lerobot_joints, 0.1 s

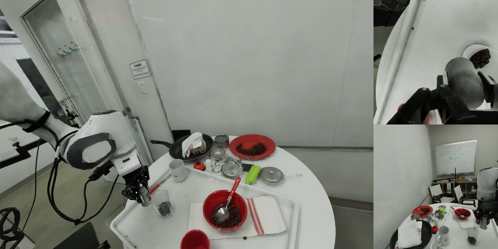R joints 15 1 -7 -157 1 156 67, 389 56 174, -2 0 -100, 86 51 -2, 38. Camera 295 -426 597, 57 72 -39, 69 -68 -24
{"j1.pos": 15.1, "j2.pos": 0.5, "j3.pos": -6.8, "j4.pos": -156.8, "j5.pos": 1.3, "j6.pos": 155.7, "j7.pos": 67.1, "grip.pos": 46}

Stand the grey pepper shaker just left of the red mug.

{"j1.pos": 8.8, "j2.pos": 5.1, "j3.pos": -10.9, "j4.pos": -159.9, "j5.pos": 5.0, "j6.pos": 164.3, "j7.pos": 51.6, "grip.pos": 0}
